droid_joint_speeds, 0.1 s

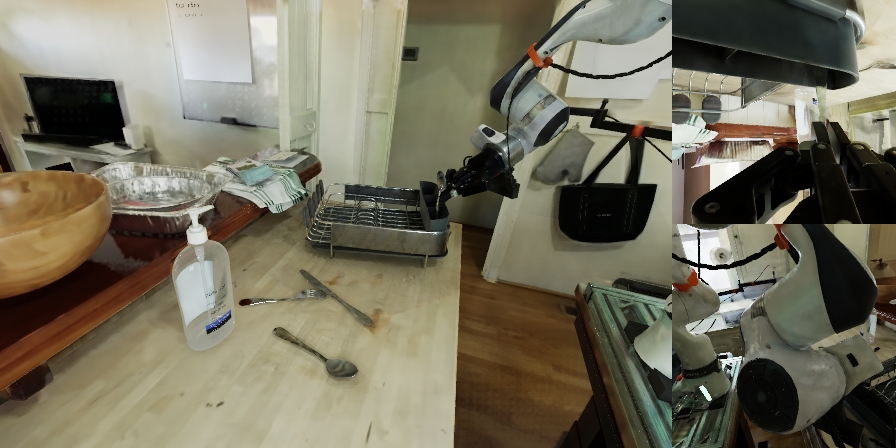R joints -47 11 0 -136 68 112 -141, 455 -193 202, 57 64 -51, -73 68 5, 4. Camera 400 606 484, 35 -82 -44, -91 -41 4

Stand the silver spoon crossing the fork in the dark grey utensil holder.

[0.00, 0.07, 0.00, 0.01, 0.02, 0.02, -0.06, 1.00]
